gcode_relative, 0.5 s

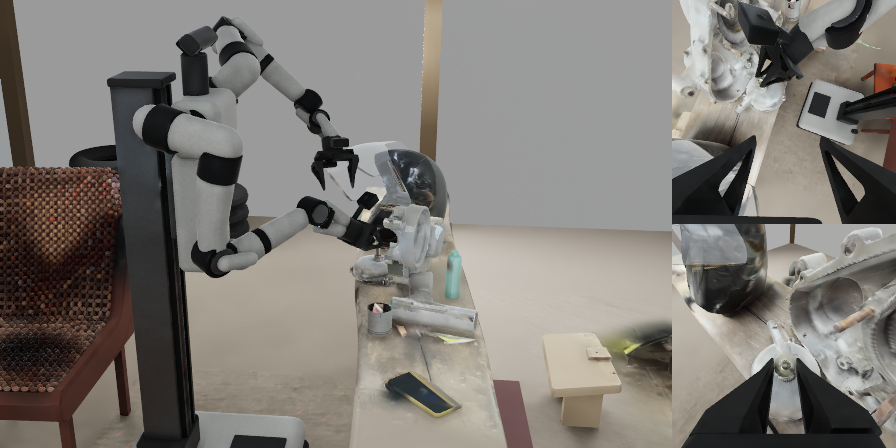R 390 192 91, 58 61 -54, 73 -69 1, 27. L 278 303 211, 21 -54 -82, -94 -35 -1, 77. Camera 509 -1747 851, -11 93 -34, 99 11 0

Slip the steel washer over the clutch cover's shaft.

T1 G91 G1 X-0.2 Y1.6 Z-1.4 A0.1 B-0.1 C0.0 S19.4
T2 G91 G1 X0.0 Y0.0 Z0.0 A0.0 B0.0 C0.0 S78.5
